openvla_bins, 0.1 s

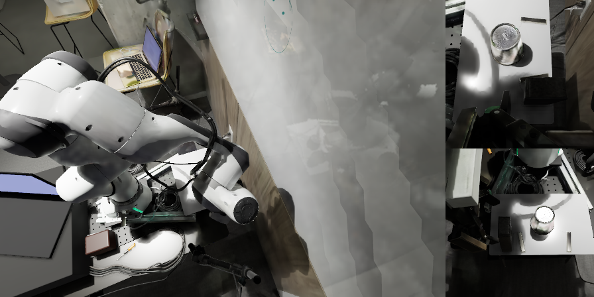R -16 144 859, -22 -2 97, 93 -30 21, 87. Camera 1019, 0 -50 -87

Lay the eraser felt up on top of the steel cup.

127 130 135 129 129 130 253
